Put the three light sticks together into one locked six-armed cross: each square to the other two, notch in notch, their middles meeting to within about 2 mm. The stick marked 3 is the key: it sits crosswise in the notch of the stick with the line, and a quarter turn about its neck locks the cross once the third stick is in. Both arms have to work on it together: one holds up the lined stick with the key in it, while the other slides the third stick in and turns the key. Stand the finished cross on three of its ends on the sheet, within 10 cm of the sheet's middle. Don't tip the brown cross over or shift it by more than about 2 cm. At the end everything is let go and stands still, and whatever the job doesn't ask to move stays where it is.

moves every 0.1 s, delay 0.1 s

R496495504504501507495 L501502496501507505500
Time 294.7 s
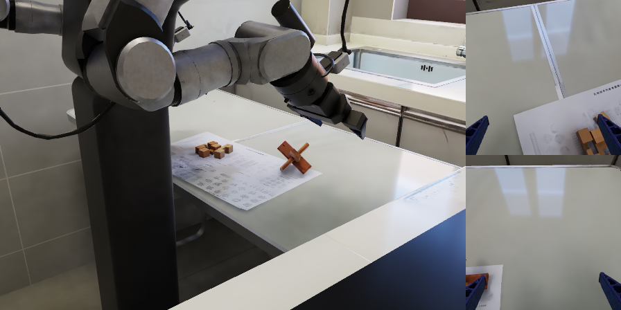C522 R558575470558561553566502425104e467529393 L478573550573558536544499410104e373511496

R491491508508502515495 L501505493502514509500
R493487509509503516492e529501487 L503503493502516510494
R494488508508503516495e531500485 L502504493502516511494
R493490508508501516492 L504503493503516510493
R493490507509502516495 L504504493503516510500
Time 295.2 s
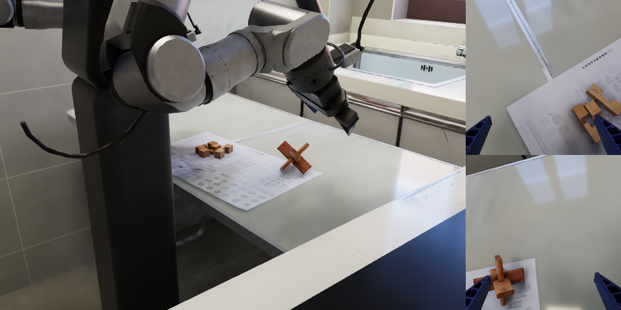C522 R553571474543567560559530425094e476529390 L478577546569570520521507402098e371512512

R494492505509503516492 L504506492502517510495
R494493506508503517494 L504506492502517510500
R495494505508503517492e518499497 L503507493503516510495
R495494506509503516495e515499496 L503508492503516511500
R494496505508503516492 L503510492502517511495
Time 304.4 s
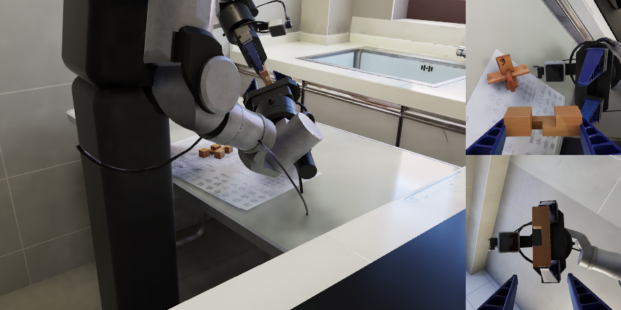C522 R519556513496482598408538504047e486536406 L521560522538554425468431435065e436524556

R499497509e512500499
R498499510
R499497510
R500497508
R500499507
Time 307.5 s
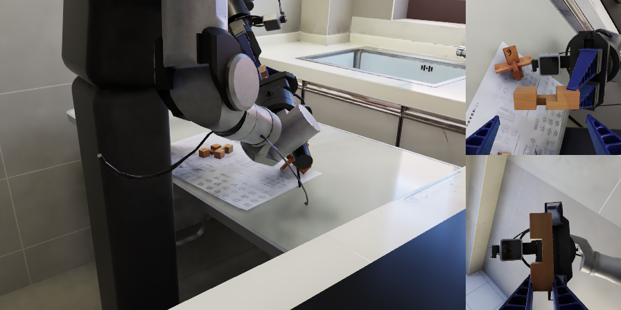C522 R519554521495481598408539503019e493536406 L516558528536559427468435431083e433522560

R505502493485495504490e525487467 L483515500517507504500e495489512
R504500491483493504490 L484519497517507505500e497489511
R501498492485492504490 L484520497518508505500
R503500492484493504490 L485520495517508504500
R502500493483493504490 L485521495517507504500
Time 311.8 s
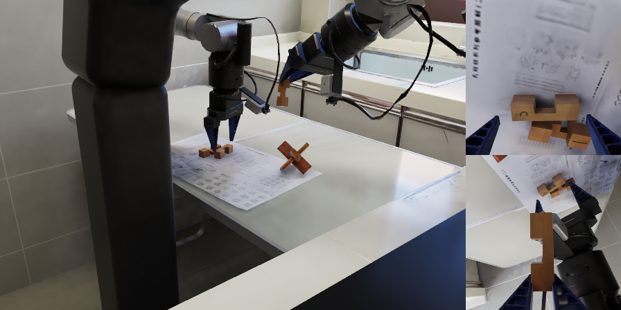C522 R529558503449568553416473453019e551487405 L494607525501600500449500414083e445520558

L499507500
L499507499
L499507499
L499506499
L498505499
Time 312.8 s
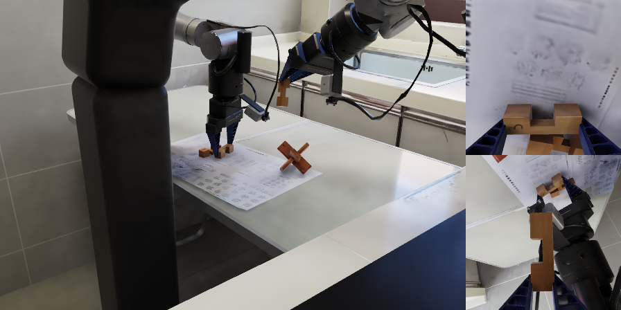C522 R529558503449568553416473453019e551487405 L494611525501600500449500414064e444521557

L499500499500501500460
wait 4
L500488499
L500476500
L502476501500493499490
L502483501500487499490
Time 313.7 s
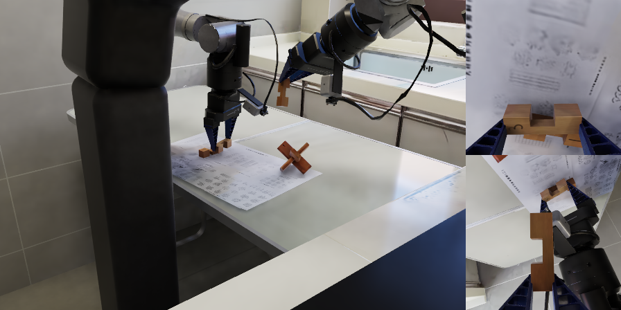C522 R529558503449568553416473453019e551487405 L493605525500600500450500413065e444520558

L498490501499480500490
L495493502499474500490
L494496502500472500490
L496498502500472500490
L496499501500472500490
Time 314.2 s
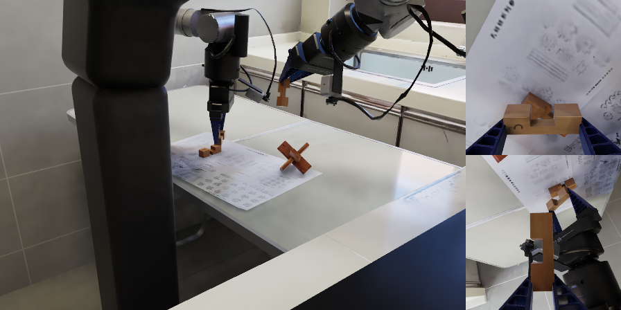C522 R529558503449568553416473453019e551487405 L491601526500600500490500400065e440522558

L496500502500472499490
L495501501500473499490
L495501502500473500490e490503499
L495502502499472500490e491502499
L496503503500472500490
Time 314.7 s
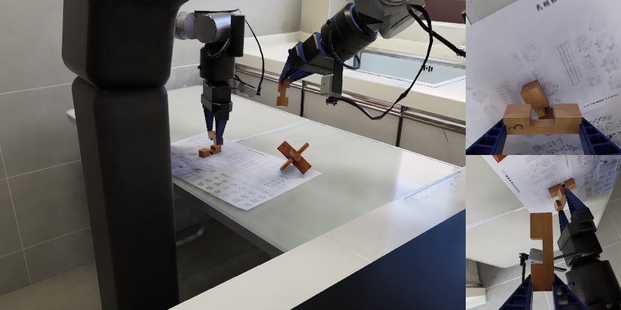C522 R529558503449568553416473453019e551487405 L488602526500600500541500409065e434525555

L495507502500475500490
L496509501500477499490
L498506501500487500490
L500502500500497500490
hold
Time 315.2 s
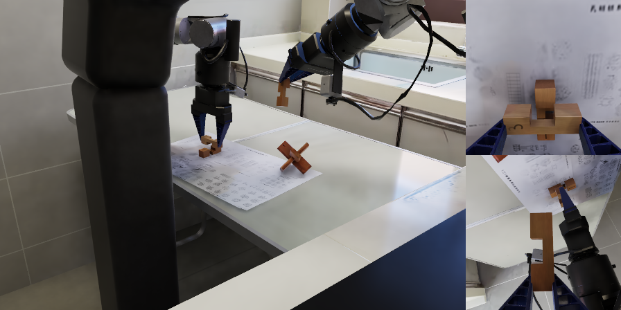C522 R529558503449568553416473453019e551487405 L486605527500600500570500429065e429528553

L501499502
L501499502
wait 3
L501500499
L501501497499499501490
L501502497
L500504499
L500505500
L500506500e503496505
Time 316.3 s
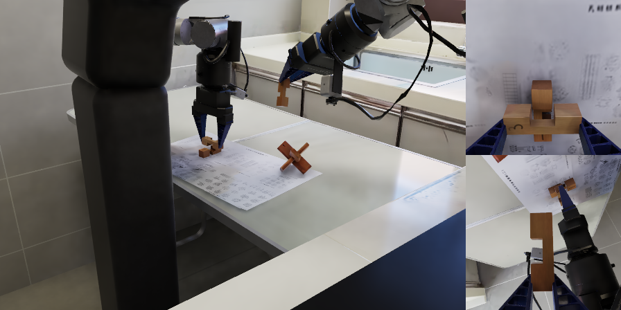C522 R529558503449568553416473453019e551487405 L486606526499600499571500429065e430528552

L499505500e504496506
L499502502
hold
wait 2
L500504501
L500507500
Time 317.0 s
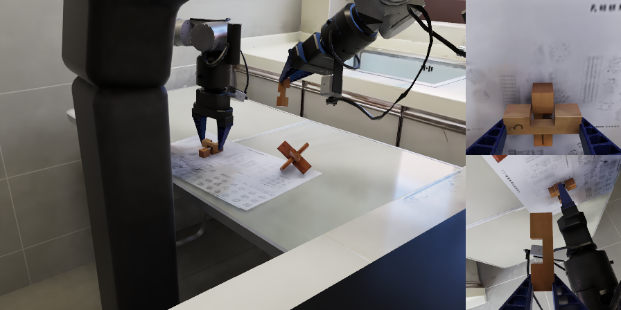C522 R529558503449568553416473453019e551487405 L486608526499600499571500429065e430527553

L500507500
L500507499
L500504500501500500525
L499502499500500500525
L499501499500500500521
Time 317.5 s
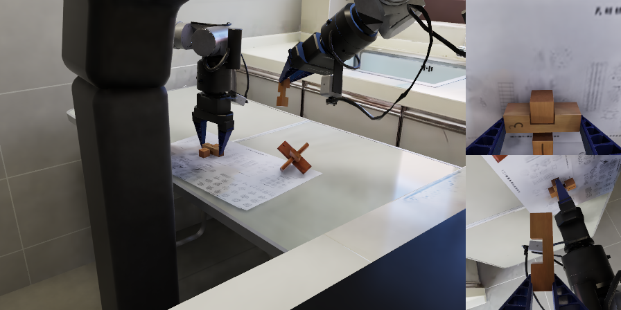C522 R529558503449568553416473453019e551487405 L487610526499600500571500429076e431527553

hold
hold
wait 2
L499500499496488500500
L499499499492475500500
L499499500491470500500
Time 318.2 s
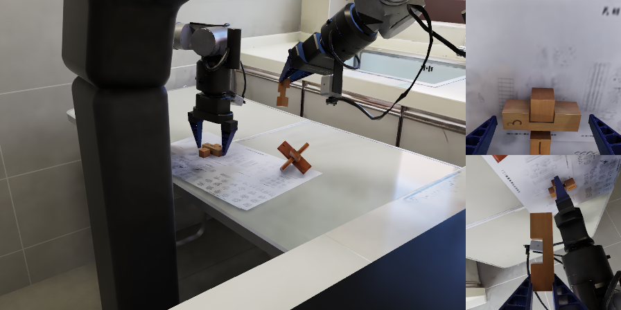C522 R529558503449568553416473453019e551487405 L486610526500600496579498439088e429528552

L498499501491470500500
L498500500490470500500
L499499500491470500500
L499499500491470500500
L499498498490470499500
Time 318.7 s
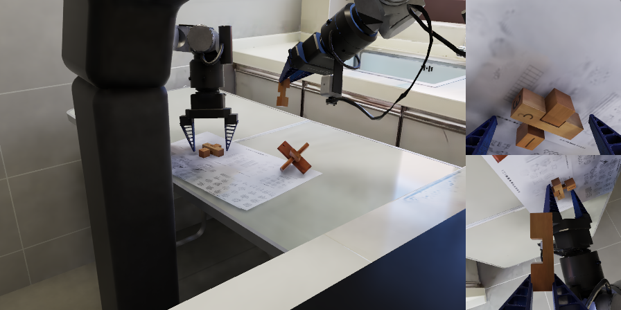C522 R529558503449568553416473453019e551487405 L486610526506598481599492490088e419530548

L499499499490470499500
L499499498491471499500
L499498499491471500500e478506475
L499498499490470500500e479506472
L500499500491469500500
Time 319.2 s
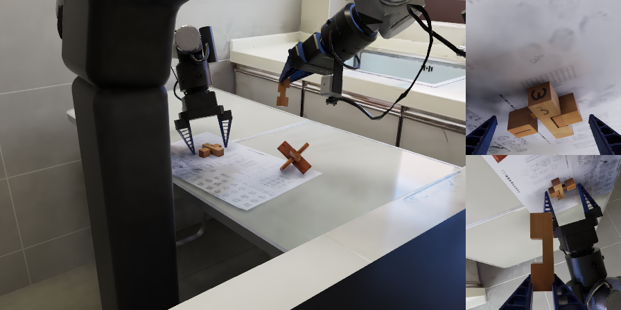C522 R529558503449568553416473453019e551487405 L485609525520594471589495545088e407532539

L499499500491470499500
L499498500495483499500
L499499501498496500500
L502499501
L502499501
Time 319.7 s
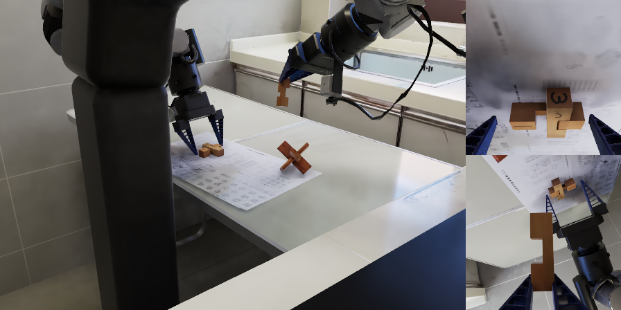C522 R529558503449568553416473453019e551487405 L485609524530591470571500570088e401533531

hold
hold
L502501501500500500495
L504503500500500500495
L503502500
L501501500500500500460
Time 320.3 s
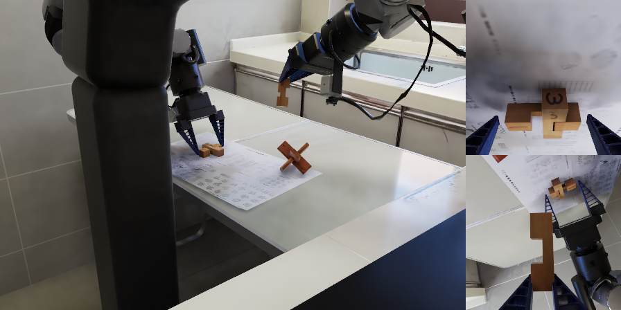C522 R529558503449568553416473453019e551487405 L486609525530591470571500570084e402533531

L500501500500500500460
L500501500500500500460
L500500500500500500460
L500500500500500500460
L500500500500500500460
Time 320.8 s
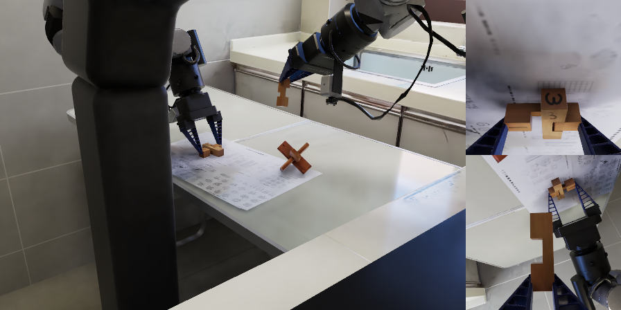C522 R529558503449568553416473453019e551487405 L486610525530591470571500571065e402533531

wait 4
L499500498
L498500497
L496497496498500502490
L496495496496500504490
L502482499497501502490
L508469503
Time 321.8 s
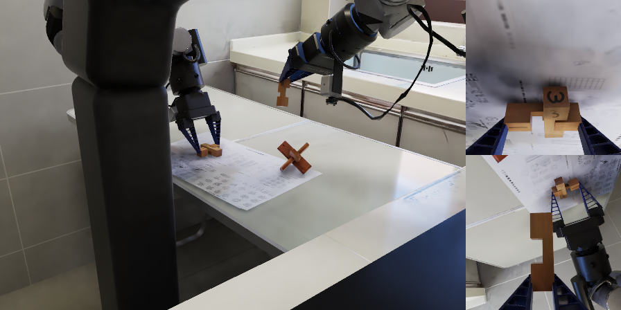C522 R529558503449568553416473453019e551487405 L485608523526590466571505570065e403533532

L507476502
L510477501499502498490
L512472500497503499490
L512478502498502498490
L513479501497502499490
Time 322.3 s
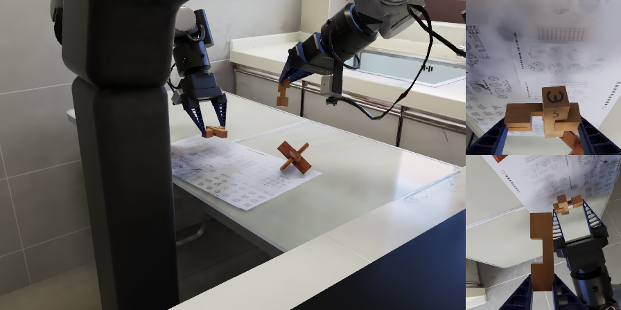C522 R529558503449568553416473453019e551487405 L489595524526589463573507568065e406533537

L516473500495504500490
L515480503497503499490
L513481502497502500490
L516475499494504502490
L515481501496503500490
